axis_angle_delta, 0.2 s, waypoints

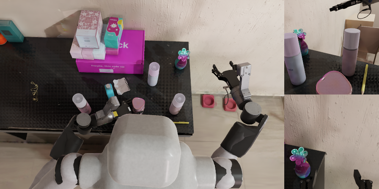R 465 -341 220, 93 21 -29, 22 -97 2, 70. L 304 39 90, 42 -84 -34, -90 -45 0, 56. Camera -32 26 1107, 37 -1 -93, 2 -100 2

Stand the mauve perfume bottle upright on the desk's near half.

left position: 0.0 0.0 -0.1; rotation: -0.03 0.07 -1.00 0.4; gripper: 7.0
